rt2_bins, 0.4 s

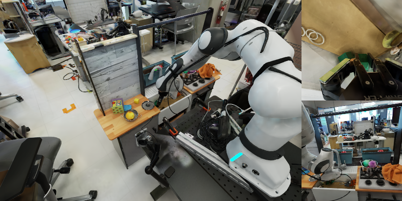R 631 -29 -59, 10 26 -96, -64 76 14, 28. Camera -15 472 781, 60 -40 -70, -56 -83 -1

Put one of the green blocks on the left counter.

0 126 136 183 126 122 122 255
